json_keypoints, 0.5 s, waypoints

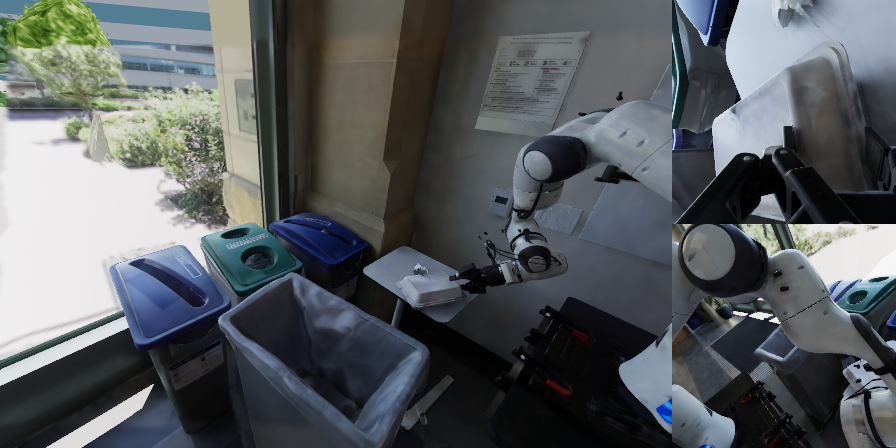R 496 -243 59, 74 38 -55, -38 -44 -81, 52. Camera 198 686 698, 65 -61 -44, -66 -75 6
{"arm": {"points": [407.1, -288.4, 125.8, 509.7, -226.9, 88.8, 482.2, -258.3, 30.2]}}

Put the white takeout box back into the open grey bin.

{"arm": {"points": [406.9, -288.2, 159.3, 501.3, -234.8, 105.4, 488.8, -249.4, 79.0]}}
